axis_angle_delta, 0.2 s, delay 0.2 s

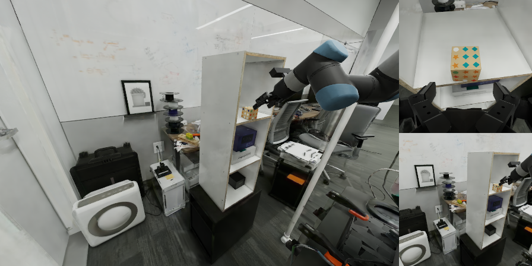R 556 -75 78, 70 -9 -71, -13 -99 0, 85. Camera 172 510 216, 77 -49 -40, -52 -85 3

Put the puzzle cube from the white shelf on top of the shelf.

position: 6.1 -1.1 -3.7; rotation: 0.47 0.88 -0.07 0.1
